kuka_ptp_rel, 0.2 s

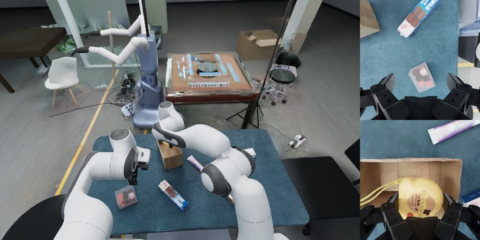R joints 21 39 14 -78 -10 115 61, 624 120 200, -1 -1 -100, -94 -34 1, 67. L joints 0 -42 1 -153 0 113 45, 332 256 323, 2 -1 -100, -100 -1 -2, 85. Camera -87 25 1148, 70 2 -72, 2 -100 -1

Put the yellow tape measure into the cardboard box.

R: PTP_REL {A1 0.34, A2 1.90, A3 -0.13, A4 0.57, A5 -0.35, A6 1.27, A7 0.29}
R: GRIP(27.4)
